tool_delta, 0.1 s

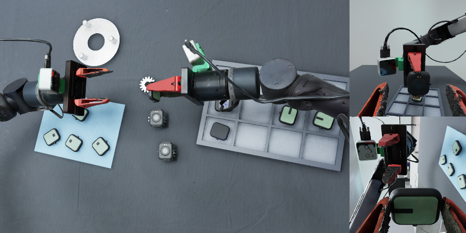R -170 650 153, -99 15 1, 15 99 0, 43. L -275 625 165, 97 -26 -2, -2 1 -100, 53. Camera 852, -21 97 15, 98 21 0

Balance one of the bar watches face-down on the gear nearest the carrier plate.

R500484518515502500486 L488503521499500499501
